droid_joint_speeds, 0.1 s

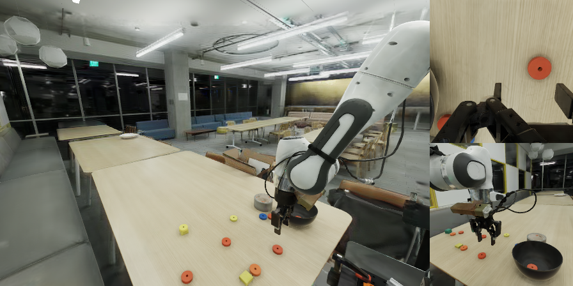R joints 1 -3 -2 -158 1 157 -2, 391 -1 80, 0 1 -100, 0 100 1, 61. Camera 168 558 547, 70 -68 -24, -70 -72 -1

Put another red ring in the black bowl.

[0.12, 0.47, -0.07, 0.07, -0.08, 0.40, 0.15, 0.28]
